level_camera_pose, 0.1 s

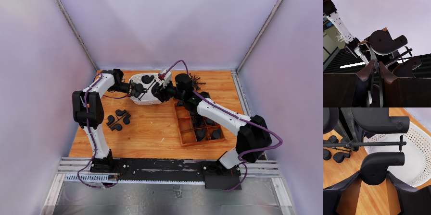R -34 611 459, -80 30 52, 55 -1 84, 40. L -100 609 467, 97 21 -10, 18 -40 90, 4. Camera 853, -2 86 51, 100 2 0
R491653365420530552555499584040 L475652367597521490518460590004

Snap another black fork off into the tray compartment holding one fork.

R494655364420530552555500584000 L475652367597521490518460590000
